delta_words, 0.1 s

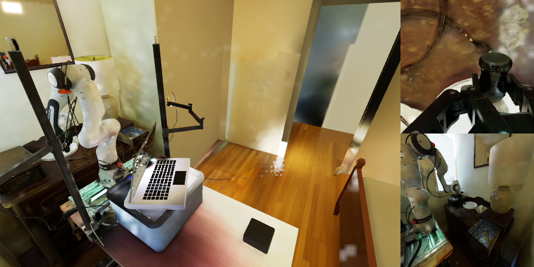R -1002 759 1170, -11 98 16, -62 5 -78, 35. Camera 856, 0 47 88, 100 0 0

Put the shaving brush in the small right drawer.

R right 19 up 19 away 37 tipnear 1 ccw 2 tipright 3 close 35
